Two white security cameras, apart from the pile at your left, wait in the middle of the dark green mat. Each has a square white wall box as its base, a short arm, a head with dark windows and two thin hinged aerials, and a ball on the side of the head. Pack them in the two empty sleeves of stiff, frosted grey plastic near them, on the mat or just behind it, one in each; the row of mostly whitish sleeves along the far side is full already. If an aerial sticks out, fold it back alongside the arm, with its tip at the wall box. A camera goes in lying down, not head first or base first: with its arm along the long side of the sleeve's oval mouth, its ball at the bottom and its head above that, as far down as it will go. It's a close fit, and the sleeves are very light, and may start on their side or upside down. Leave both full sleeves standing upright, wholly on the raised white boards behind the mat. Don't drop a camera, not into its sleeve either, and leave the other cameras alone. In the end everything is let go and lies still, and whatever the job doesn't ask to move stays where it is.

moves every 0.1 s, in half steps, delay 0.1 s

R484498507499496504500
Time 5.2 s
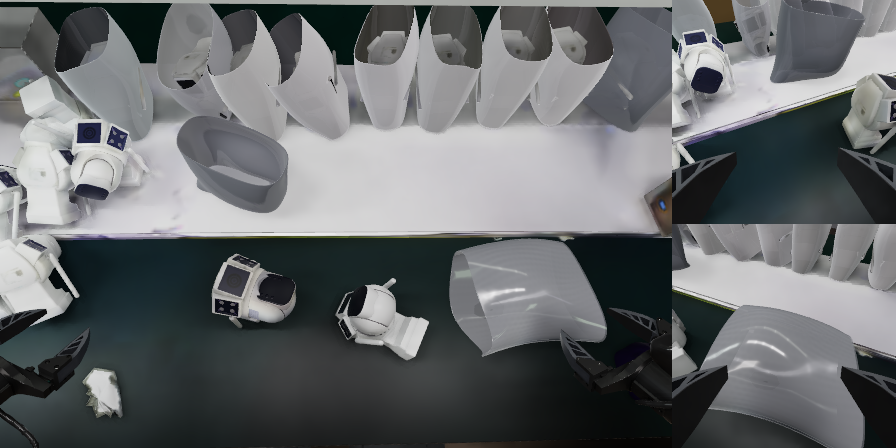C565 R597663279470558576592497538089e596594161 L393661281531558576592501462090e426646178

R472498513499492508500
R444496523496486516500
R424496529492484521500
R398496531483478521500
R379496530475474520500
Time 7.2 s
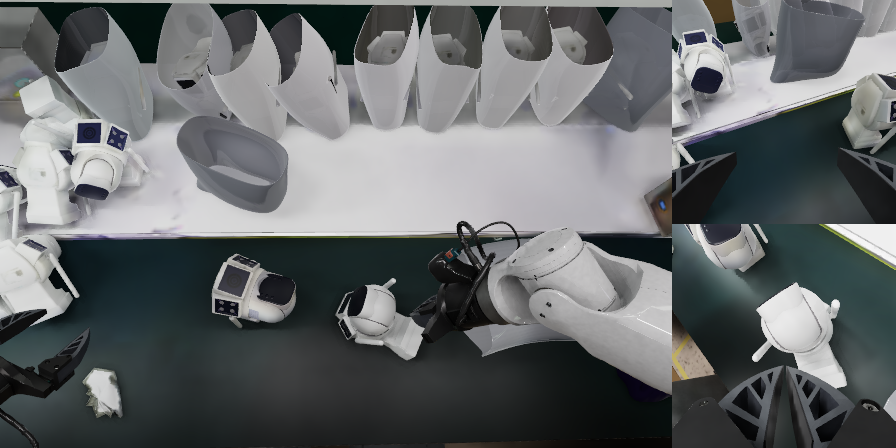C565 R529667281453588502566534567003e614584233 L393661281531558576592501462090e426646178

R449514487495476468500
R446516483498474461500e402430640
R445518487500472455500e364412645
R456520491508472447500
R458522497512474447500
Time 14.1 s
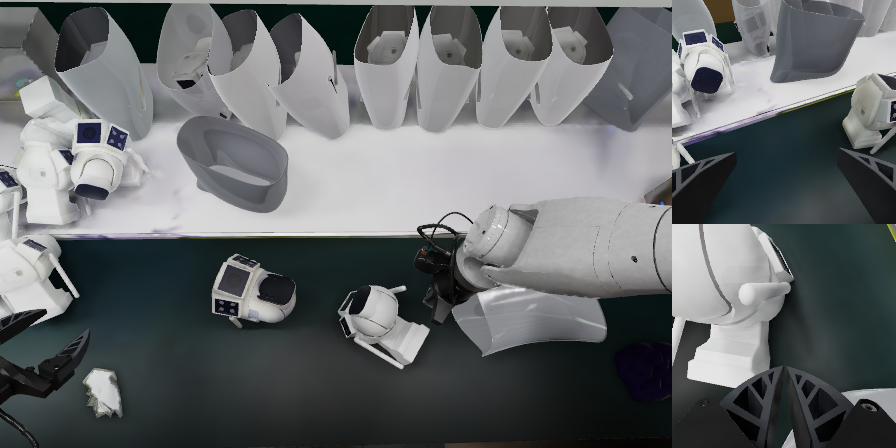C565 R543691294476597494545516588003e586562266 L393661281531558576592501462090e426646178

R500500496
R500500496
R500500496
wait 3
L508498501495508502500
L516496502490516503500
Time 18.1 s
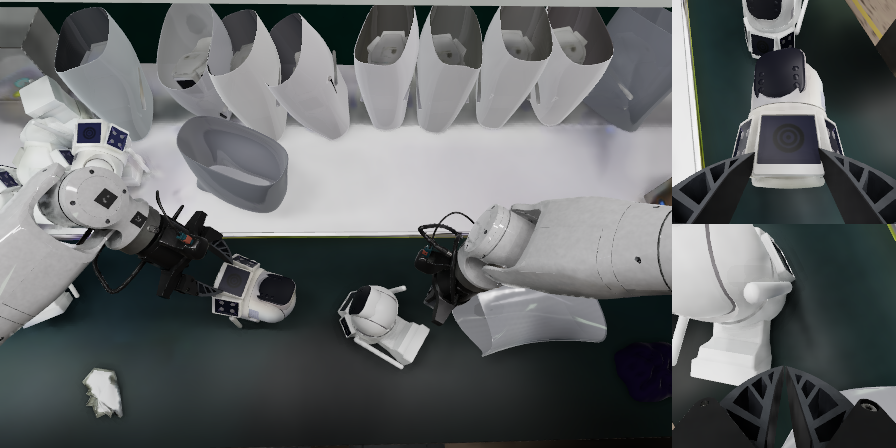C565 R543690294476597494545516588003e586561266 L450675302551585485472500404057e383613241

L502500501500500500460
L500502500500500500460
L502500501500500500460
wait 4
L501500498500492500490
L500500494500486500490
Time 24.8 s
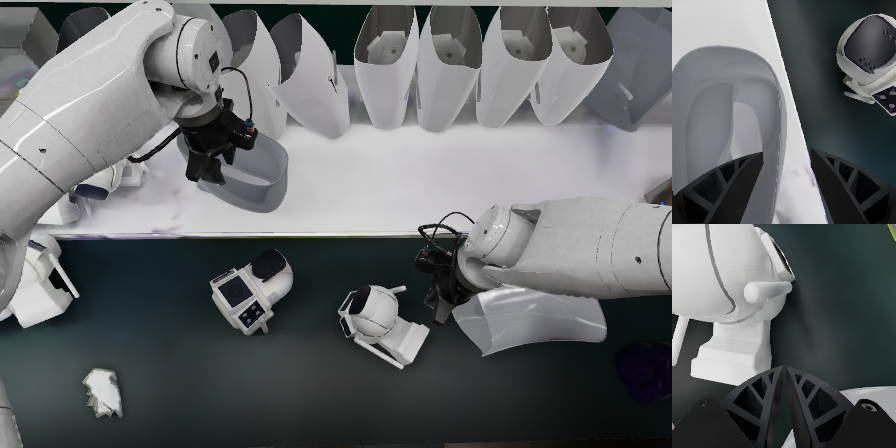C565 R543690294476597494545516588003e586561266 L451654344500600501474500404048e409584277

L500558496
L500576496499502502500e507514503
L498568495e509506504
L495546496
L497518501500500500460
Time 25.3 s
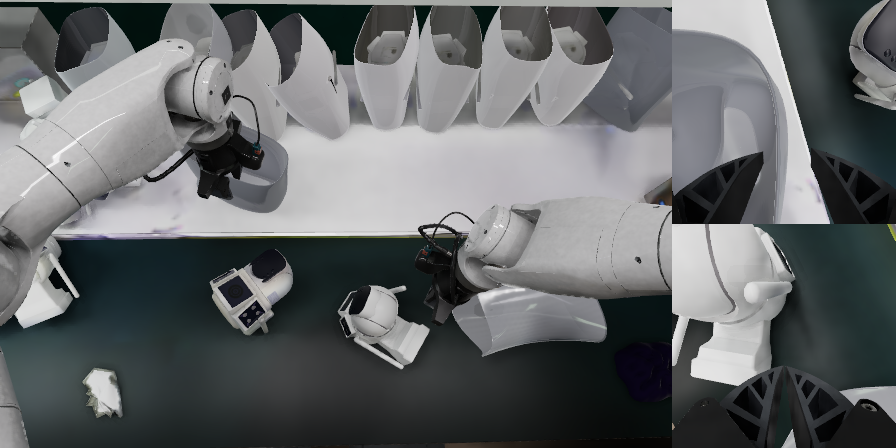C565 R543690294476597494545516588003e586561266 L451667344500600501473501404048e410587277

L499510497498500499460
L499504497498500499468
L499502497499500502487
hold
hold
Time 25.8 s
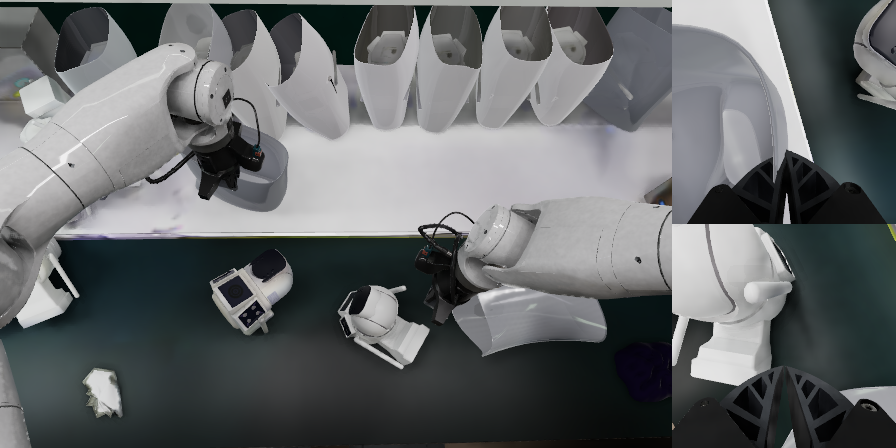C565 R543690294476597494545516588003e586561266 L451668344500600501472501404003e411587277

hold
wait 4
L500486500
L500470500
L511454487502490488499
L521444474504480478499
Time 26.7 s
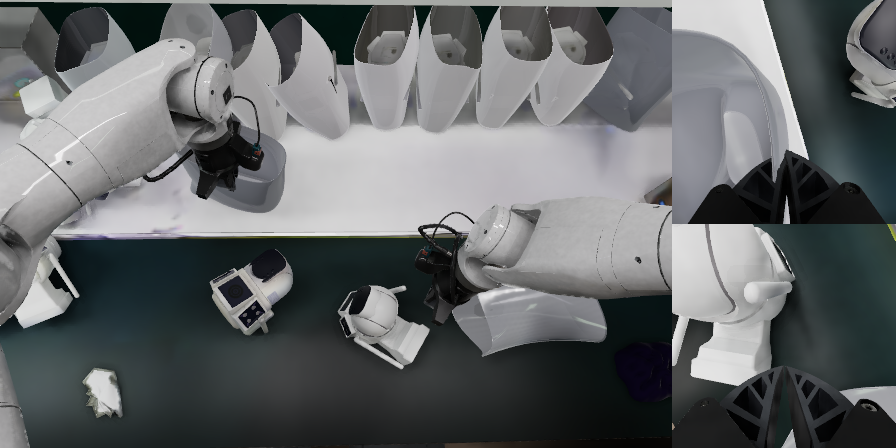C565 R543690294476597494545516588003e586561266 L450667343498600499473499404003e411586277

L498450439502464477499e415476443
L477458411500448478499e396482419
L439476410501444487499
L423490423500444494499
L428502438498452499499
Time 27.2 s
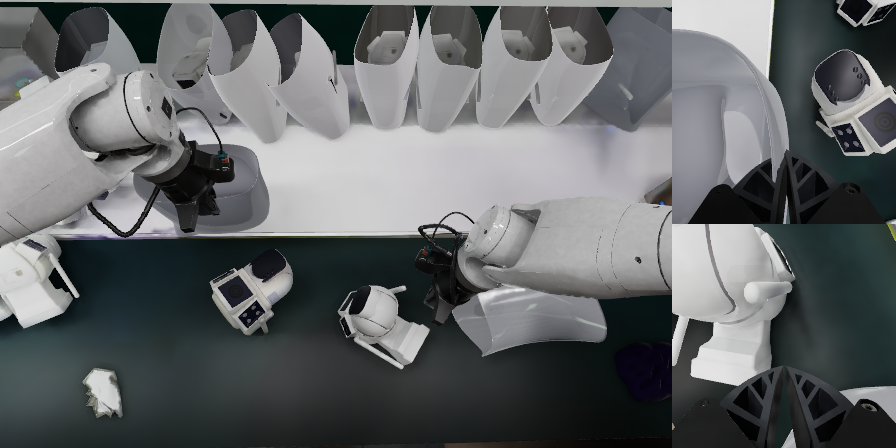C565 R543690294476597494545516588003e586561266 L445657324514599503515501401003e390583261

L438510450497462501499
L451514461499468504499
L454518465498470506499
L453514471496472509499
L450508479500470511499
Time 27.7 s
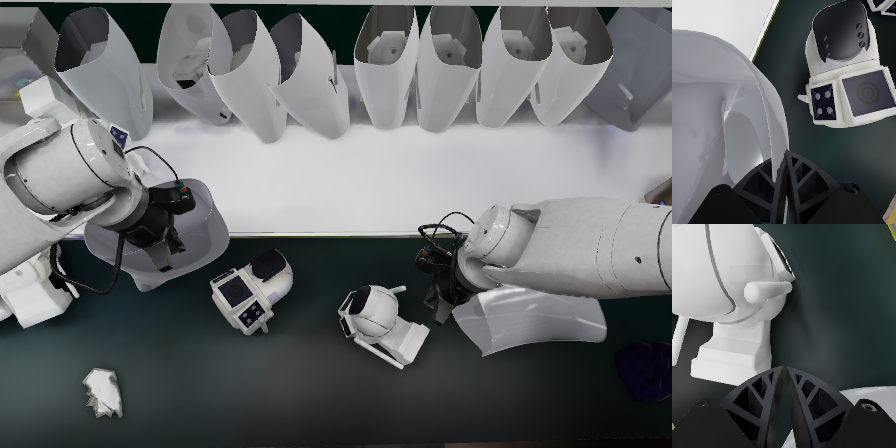C565 R543690294476597494545516588003e586561266 L432663310510599502546497412003e381578247

L454514480499470513499
L456522474497470514499
L470534484498480512499e518466514
L483540493500490506499
L494532500
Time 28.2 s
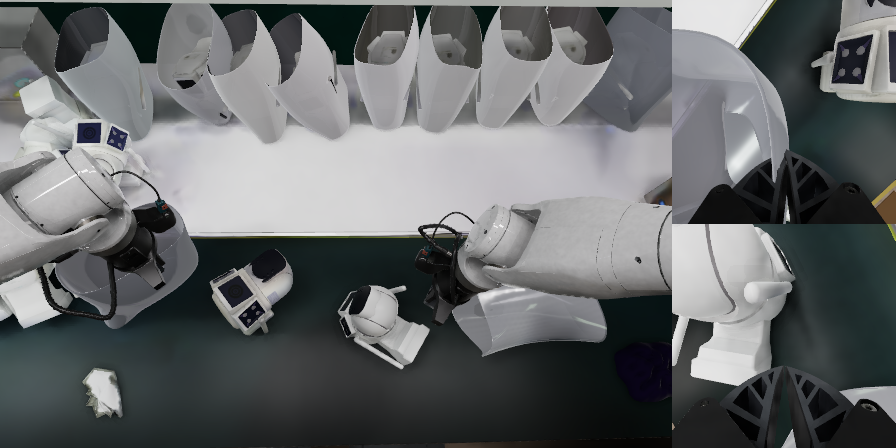C565 R543690294476597494545516588003e586561266 L422671304501600500566499425003e383564247

L497524501
L500510504e514484514
L500504504e513482511
L496500505
L498500506
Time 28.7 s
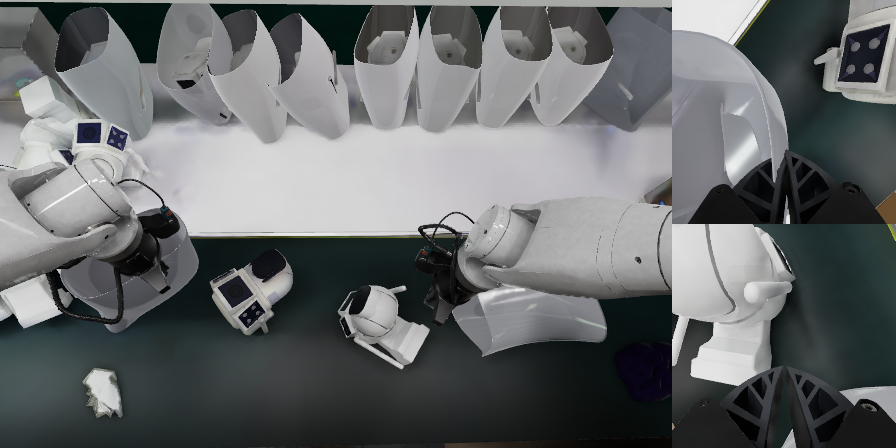C565 R543690294476597494545516588003e586561266 L422675303500600499567499426003e385563250

L499500504
L499500504
L499502504
L499502504
L499500504
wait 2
L499502504
L499502504
L499502504502500501535
L499500504502500501535
L500500504500500500524
L500498504500500500506
hold
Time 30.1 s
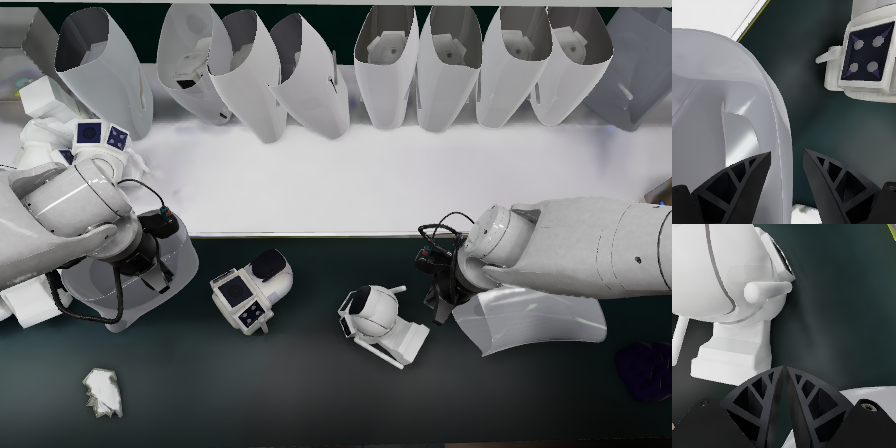C565 R543690294476597494545516588003e586561266 L421675304500600499567499426036e386563250

hold
hold
L502484501
L502468501
L502438501
L499418502e509446471
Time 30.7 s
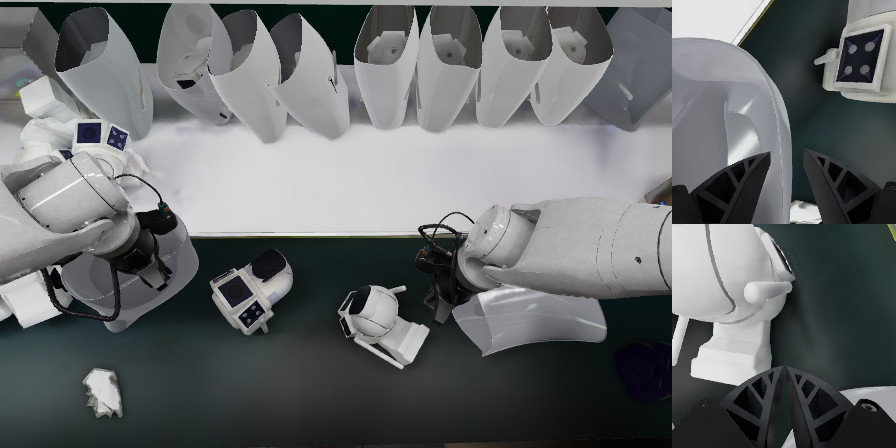C565 R543690294476597494545516588003e586561266 L422670303500600499567499426036e386561249

L525430475503508508500e521434480
L548450448504514517500
L563506421503516503500
L561550421509514488500e492498486
L552590422507510471540e472532478
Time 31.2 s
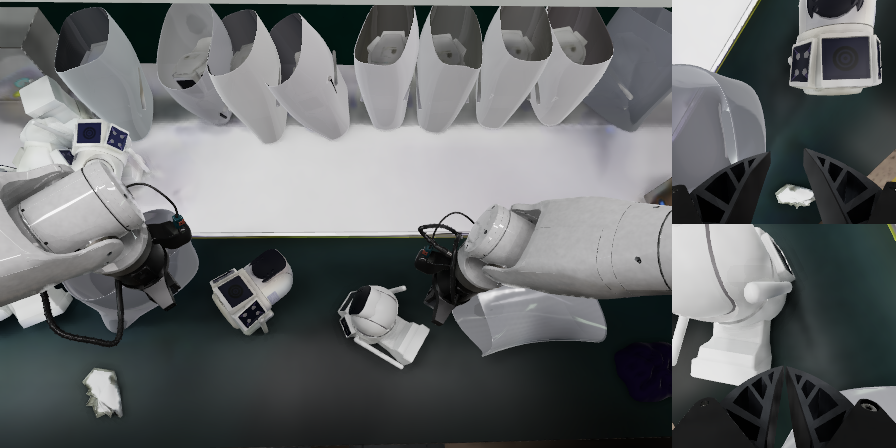C565 R543690294476597494545516588003e586561266 L432662293497600504561505421036e387553244

L536602435507508464540
L526614444506504457534
L524618445505506455515
L512610458507504454505
L506604462507502454500e471592469
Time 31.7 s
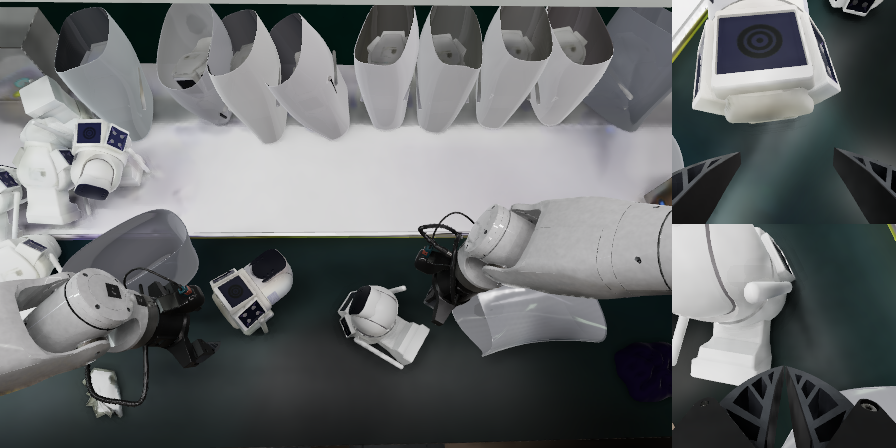C565 R543690294476597494545516588003e586561266 L442687282534593513553493415084e378568238

L498584471510500457500e479584472
L496570477513496460500
L494550487519492462500
L492540488520492465500
L490524492523490468500
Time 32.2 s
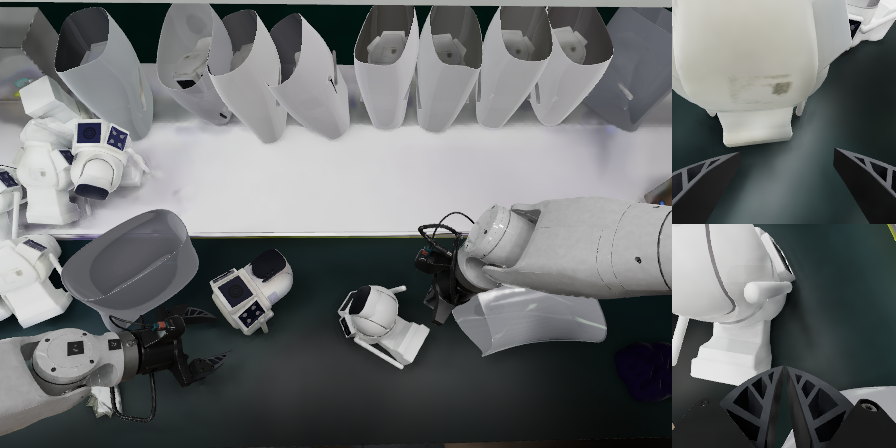C565 R543690294476597494545516588003e586561266 L444701281567568530550488414084e375585235

L493514497527488470500
L493504497525488475500
L494500498521488478500e505550498
L497494501520490482500e501542486
L494498500516490487500
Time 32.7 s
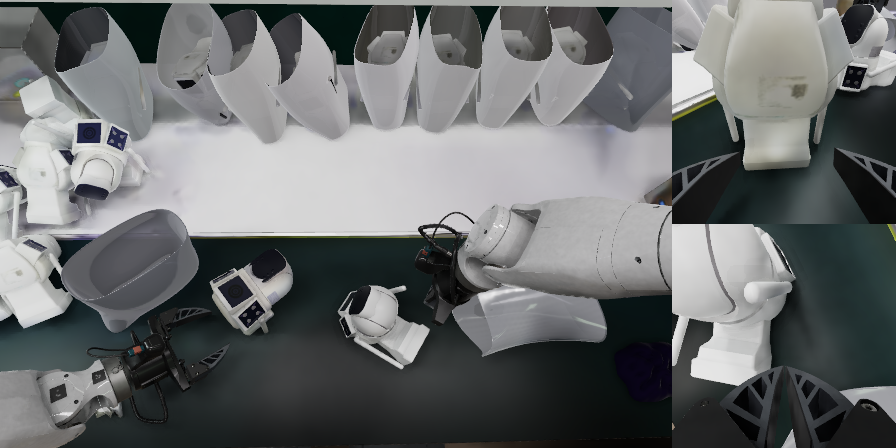C565 R543690294476597494545516588003e586561266 L443700285576539552557497418084e377596239

L495498496510492491500
L501498498507496494500
L502496501507496494500e496520473
L499496502507496494500e493524458
L493502495
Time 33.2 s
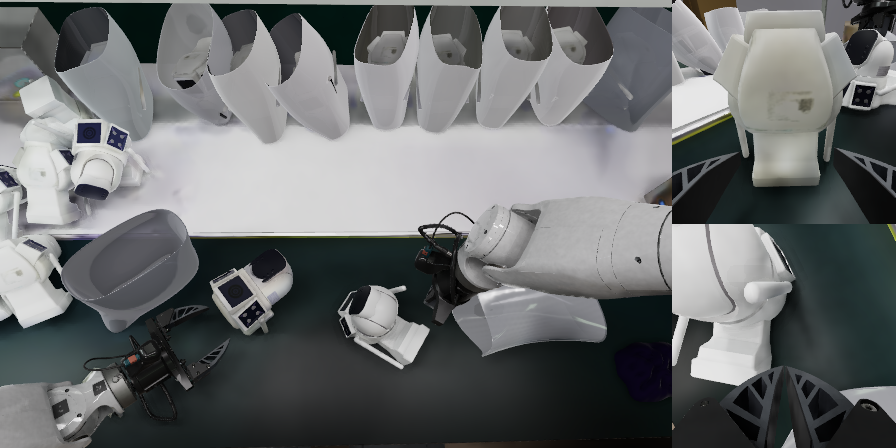C565 R543690294476597494545516588003e586561266 L443697287576527560562500422084e377602236

L495506492
L498504495
hold
hold
L507504503503500499500
L516508508
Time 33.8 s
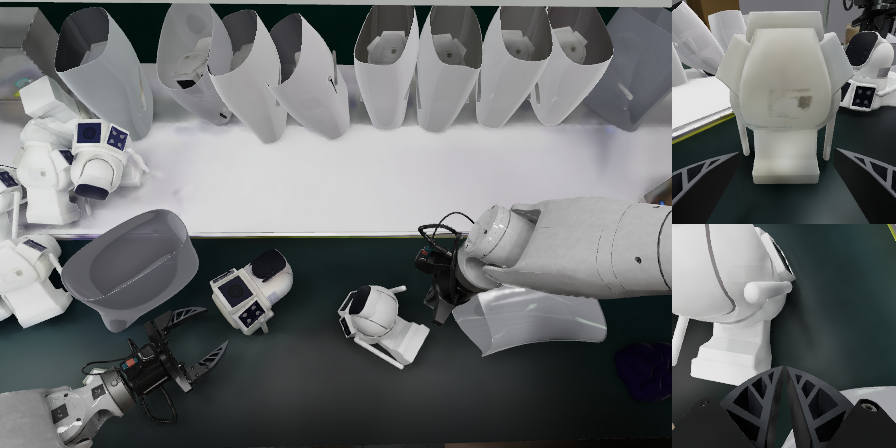C565 R543690294476597494545516588003e586561266 L442698286575526561563500422084e377604233

L534510518501500496500
L543510527502500494500
L540510529e513530505
L532510523e508526495
L520510514
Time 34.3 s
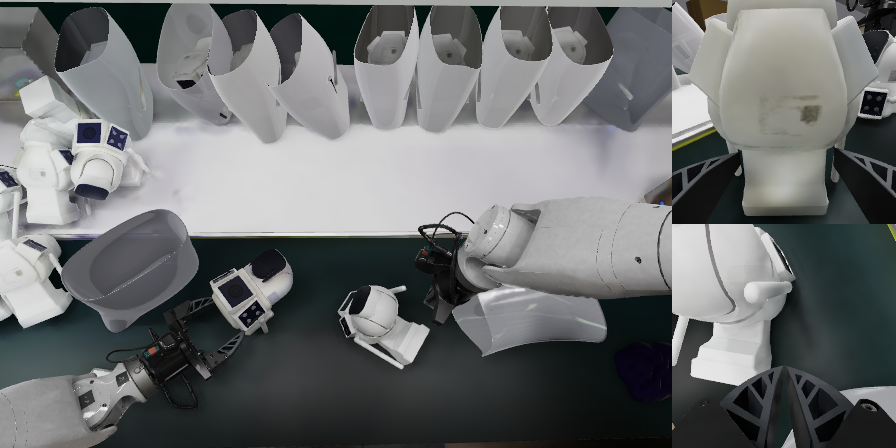C565 R543690294476597494545516588003e586561266 L449699291576523561563500422084e379609236

L520508510
L512504507500500500460
L505500504500500500460
L500500500500500500460
L503500499500502500460
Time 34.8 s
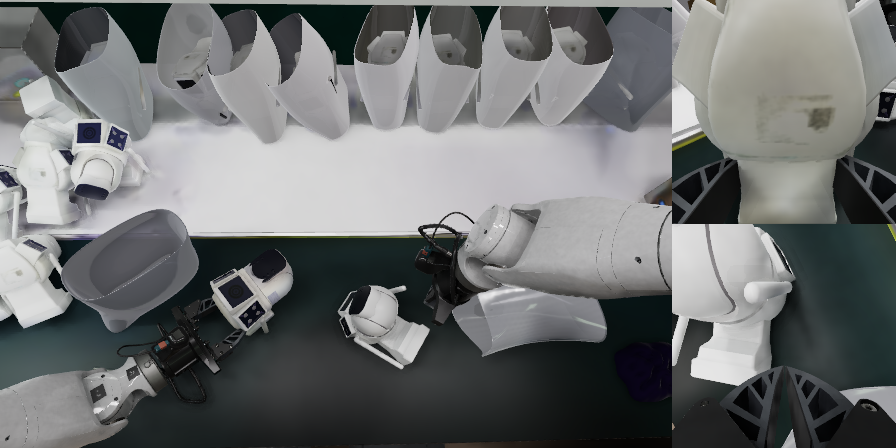C565 R543690294476597494545516588003e586561266 L452701294575523562564500423065e380611236

L503500499500502500460
L503500499500502500460
hold
hold
hold
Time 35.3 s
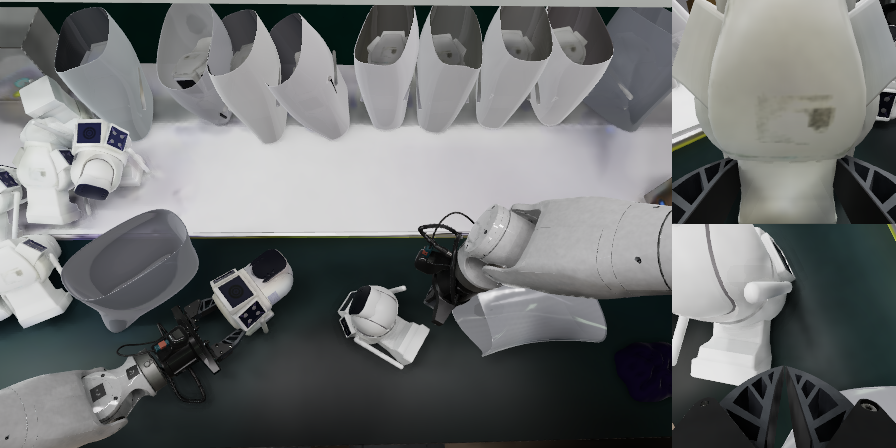C565 R543690294476597494545516588003e586561266 L452701294576523561563500422065e380611236

hold
L502496501497498503490
L504490501496498505490
L507484505492498510490
L508478507488500515490
L508474512486502518490
L507474516486502518490
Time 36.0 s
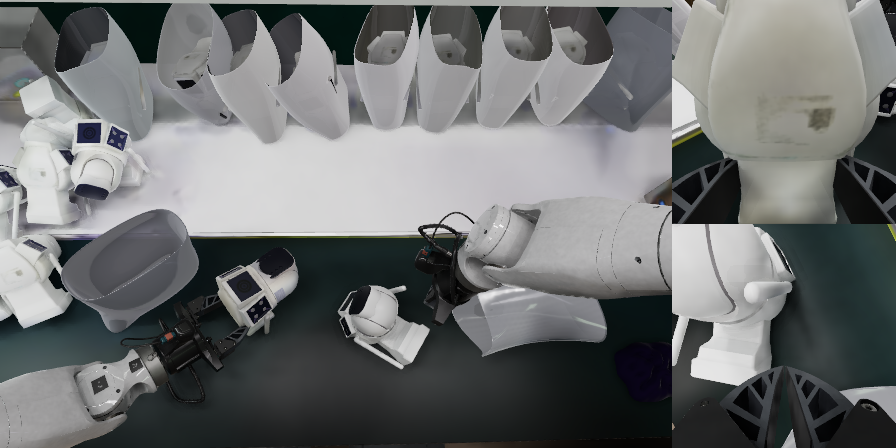C565 R543690294476597494545516588003e586561266 L454700294573534560563500423065e378606234

L508472524485504522490
L510472530482506525490
L512474535483510528490
L513476539481512531490e499488504
L512480546482518536490e508498524
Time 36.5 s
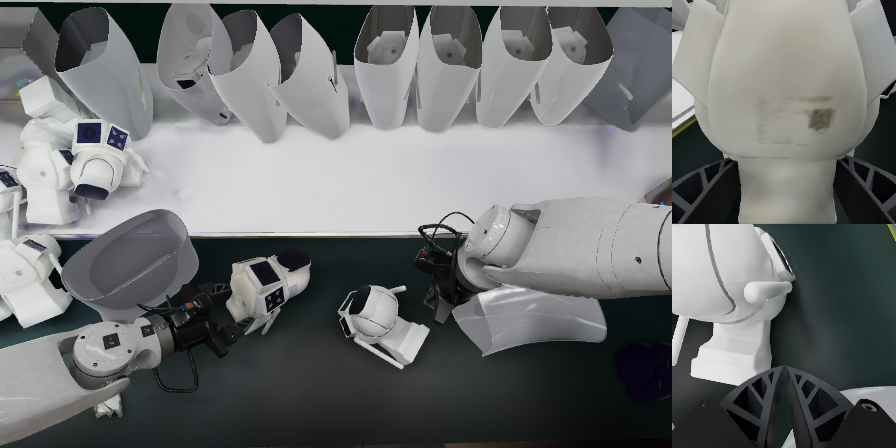C565 R543690294476597494545516588003e586561266 L457697297564564543557499418065e375597233

L514482546481520538490
L519486546482526540490
L518488552484530541490
L516482553490532541490
L516474553492534542490
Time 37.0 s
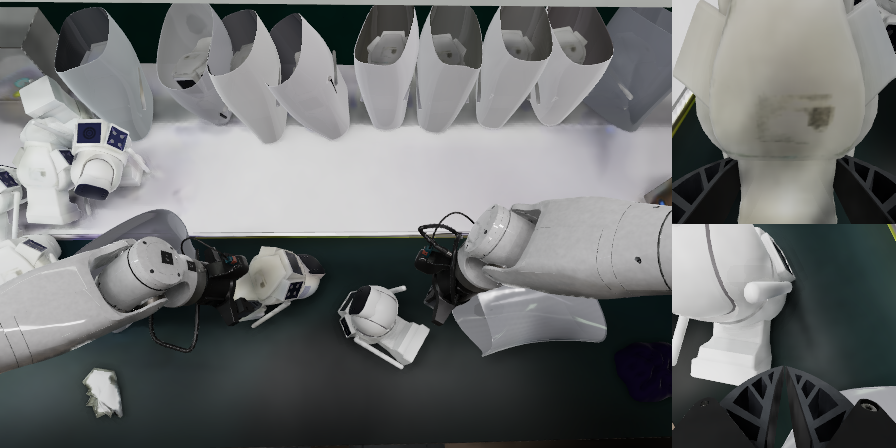C565 R543690294476597494545516588003e586561266 L459697302545588516539497408065e380597245

L517468545495536541490
L516466543497540542490e577466590
L516466536499542540490
L521468534502542539490
L521470528504542538490
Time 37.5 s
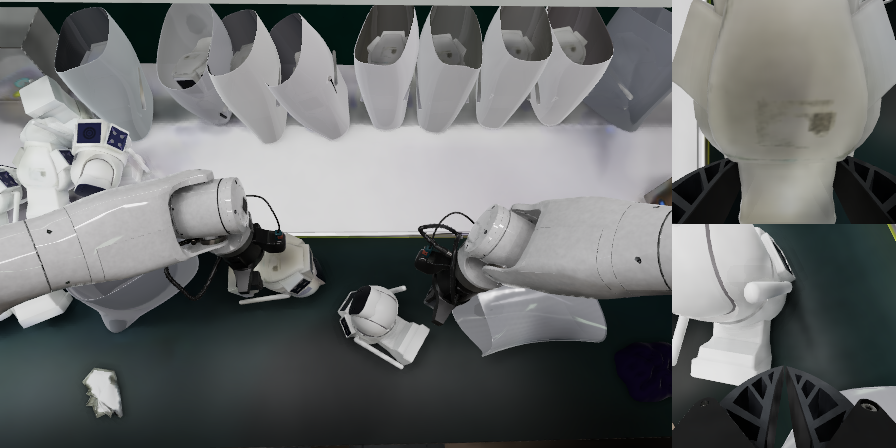C565 R543690294476597494545516588003e586561266 L462690311508600499503499400065e400589270

L522472526507544537490
L519472522510546534490
L518472520510546530490
L509464516509550521490
L505456515506554511490
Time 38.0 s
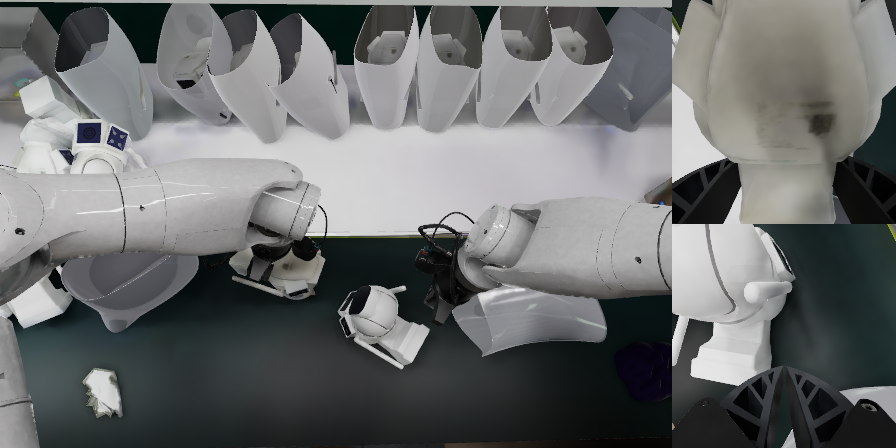C565 R543690294476597494545516588003e586561266 L466685315479598507463499407065e419577280

L487448516510552506490
L478446517516550504490
L460434521531550503490
L449422527544550502490
L445404526545552500490
